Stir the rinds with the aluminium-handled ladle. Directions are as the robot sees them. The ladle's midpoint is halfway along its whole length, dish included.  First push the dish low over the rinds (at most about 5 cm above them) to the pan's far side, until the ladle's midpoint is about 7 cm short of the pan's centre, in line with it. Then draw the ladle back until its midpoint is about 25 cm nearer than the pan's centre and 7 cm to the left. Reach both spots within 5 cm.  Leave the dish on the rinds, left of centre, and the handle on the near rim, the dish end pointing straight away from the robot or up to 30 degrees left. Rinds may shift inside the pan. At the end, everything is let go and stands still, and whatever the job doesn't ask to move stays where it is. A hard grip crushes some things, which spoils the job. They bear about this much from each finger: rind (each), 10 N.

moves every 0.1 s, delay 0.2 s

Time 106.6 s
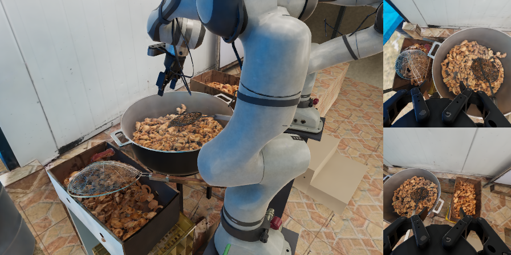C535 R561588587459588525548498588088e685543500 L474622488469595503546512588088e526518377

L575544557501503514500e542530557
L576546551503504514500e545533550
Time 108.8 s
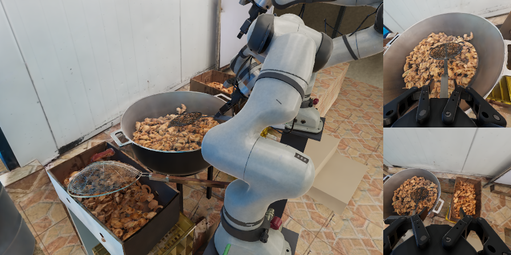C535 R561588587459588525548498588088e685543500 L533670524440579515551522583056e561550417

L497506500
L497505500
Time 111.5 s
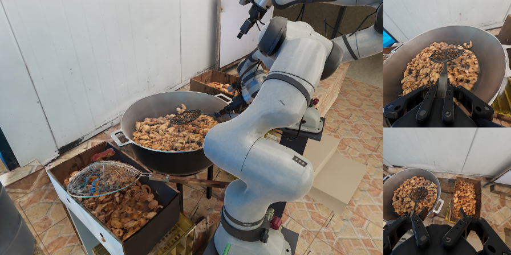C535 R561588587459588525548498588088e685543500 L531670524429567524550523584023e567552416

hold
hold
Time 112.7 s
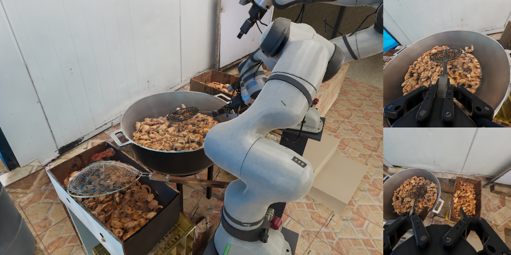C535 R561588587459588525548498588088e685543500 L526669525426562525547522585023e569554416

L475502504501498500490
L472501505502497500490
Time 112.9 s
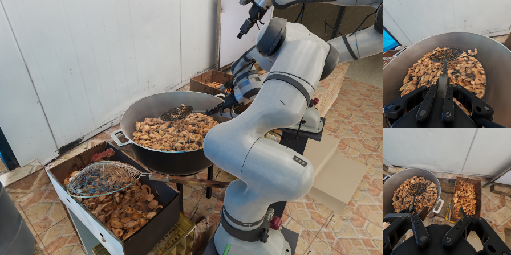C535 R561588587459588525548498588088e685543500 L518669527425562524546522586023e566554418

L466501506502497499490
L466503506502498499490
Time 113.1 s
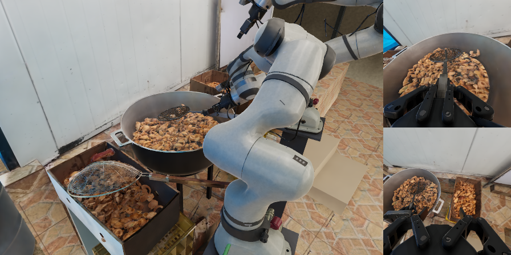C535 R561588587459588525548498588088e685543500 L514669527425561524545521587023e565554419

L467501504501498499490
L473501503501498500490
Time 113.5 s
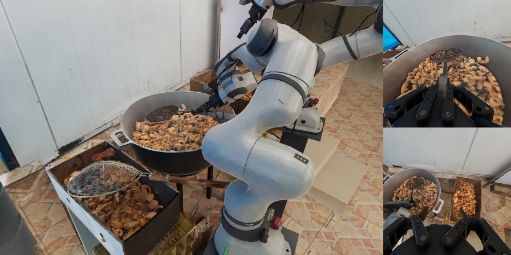C535 R561588587459588525548498588088e685543500 L499669528424562522541519589023e560555422

L477501491502495499490
L484502488503496498490
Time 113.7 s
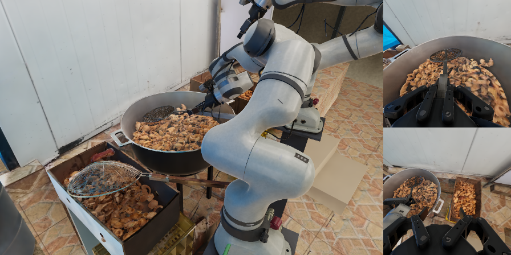C535 R561588587459588525548498588088e685543500 L494669528424562521539517591023e559555423

L500501480502496499490
L509500475502496499490
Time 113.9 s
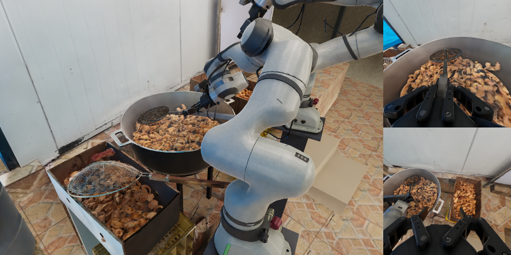C535 R561588587459588525548498588088e685543500 L489669526424562519536516592023e557555423

L518499472502496500490
L521499472502497500490
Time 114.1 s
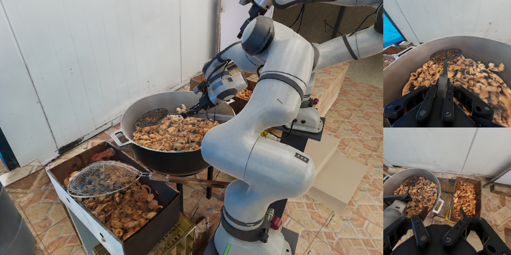C535 R561588587459588525548498588088e685543500 L489670522424563518533514593023e558553421

L519499475501497500490
L520499477501497500490
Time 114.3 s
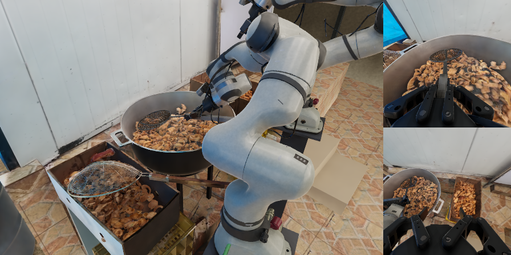C535 R561588587459588525548498588088e685543500 L493670516424563516531513594023e560550418

L521499477501497500490
L524500474501497500490
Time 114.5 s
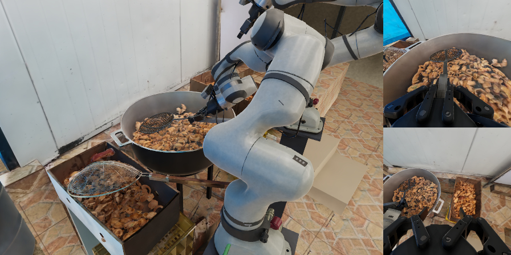C535 R561588587459588525548498588088e685543500 L498669511424563515529512595023e562548415

L526500473
L525499474501497500490
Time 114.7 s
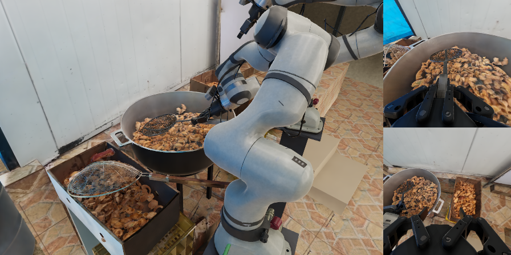C535 R561588587459588525548498588088e685543500 L502670506423563514527511596023e564546412

L522500476501497499490
L520501480
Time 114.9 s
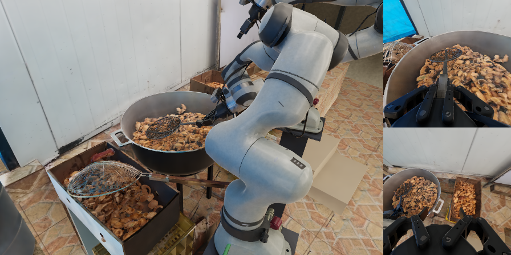C535 R561588587459588525548498588088e685543500 L508670500423563513526511596023e566543409

L517503484501498499490
L513504487
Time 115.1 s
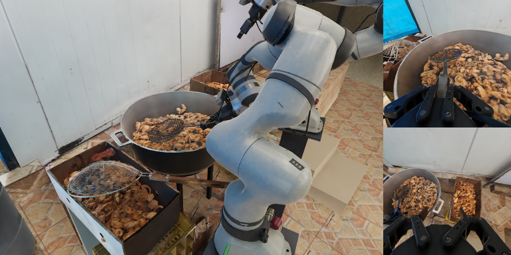C535 R561588587459588525548498588088e685543500 L512670496423563513524510597023e567541406

L510503490500498499490
L509503492500499498490
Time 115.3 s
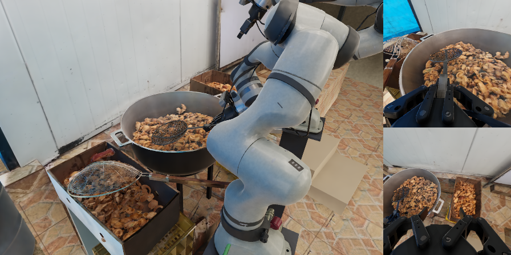C535 R561588587459588525548498588088e685543500 L515670493423563512523509597023e567540404

L507503494
L506505494500499498490
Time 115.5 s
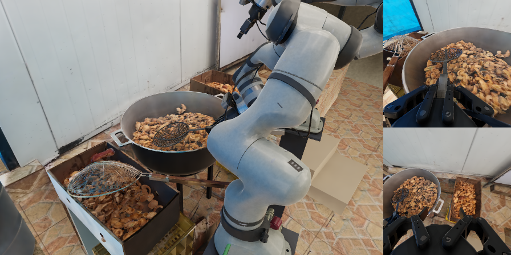C535 R561588587459588525548498588088e685543500 L517671491424564512522509597023e568540404

L505505496
L505505497
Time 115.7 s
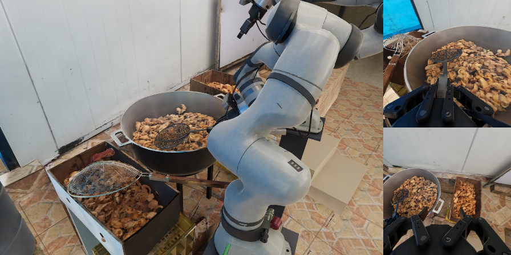C535 R561588587459588525548498588088e685543500 L519671489425565511522509597023e568539403

L505505498499500498490
L505507497
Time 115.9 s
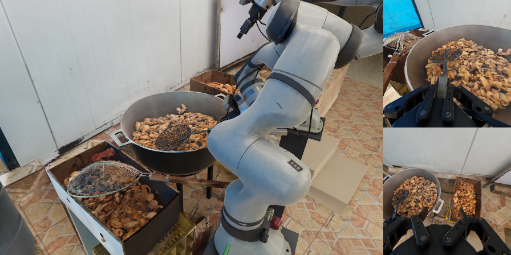C535 R561588587459588525548498588088e685543500 L520672489425565511522509597023e568540403

L503506499
L502504500
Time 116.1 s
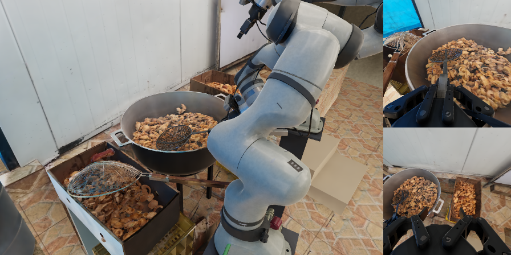C535 R561588587459588525548498588088e685543500 L520673488425566511522509597023e568540403

L502503501
L502503501
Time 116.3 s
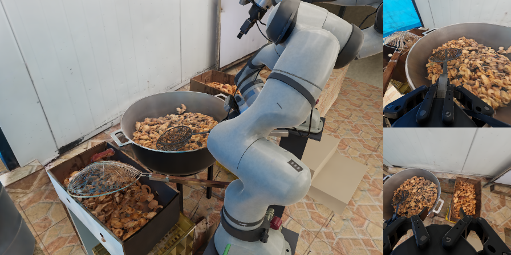C535 R561588587459588525548498588088e685543500 L521673488426566511522509597023e568540403

L502503501
L501503501
L501502501
hold
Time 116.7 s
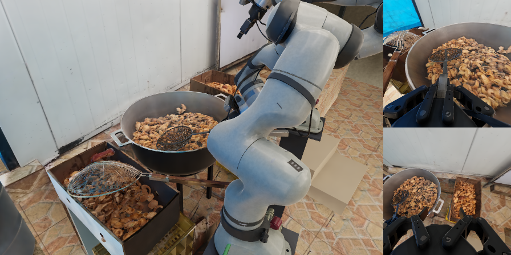C535 R561588587459588525548498588088e685543500 L521674488426566511522509597023e568540403

hold
hold
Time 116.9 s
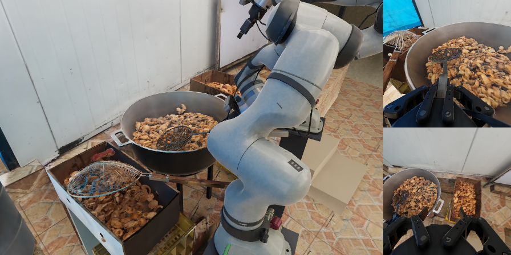C535 R561588587459588525548498588088e685543500 L521674488426566511522509597023e568540403

L500500500500500499540
L500500500500500499540
L500499500500500500540
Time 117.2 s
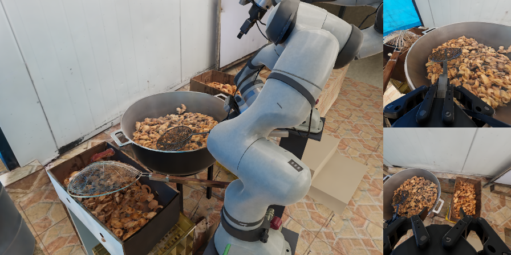C535 R561588587459588525548498588088e685543500 L521674488426567511522509597023e568540403

L500498498500500500531
L503488499500500500522
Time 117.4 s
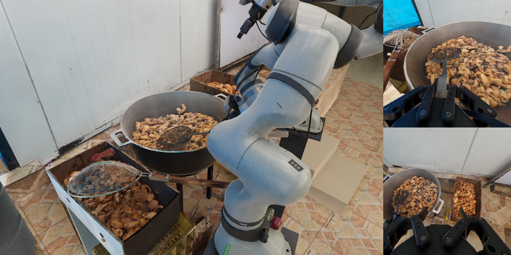C535 R561588587459588525548498588088e685543500 L521674488427567511522509597037e568540403

L504478500500500500513
L507460500
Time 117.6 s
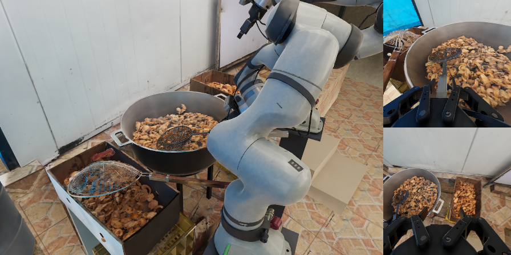C535 R561588587459588525548498588088e685543500 L521673488426567511522509597055e567539403

L510452499
L512446499
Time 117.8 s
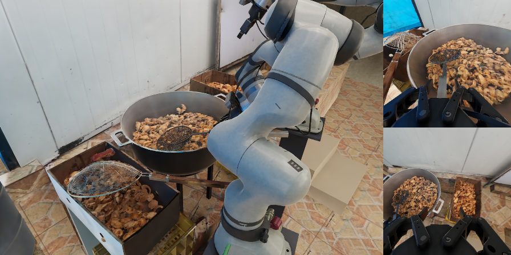C535 R561588587459588525548498588088e685543500 L523668489427567511522509597063e565536400

L511446499
L505469500
